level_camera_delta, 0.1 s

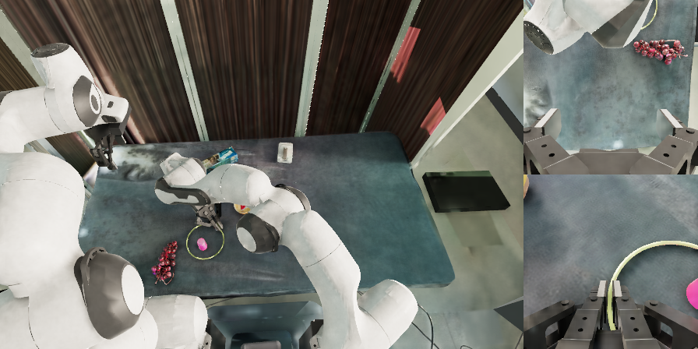R -180 1089 512, 49 74 -46, -66 -3 -75, 5. L -415 668 536, 0 100 0, 1 0 -100, 85. Camera 1111, -1 82 57, 100 1 0

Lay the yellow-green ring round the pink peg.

R500500500500500500498 L500500500500500500500
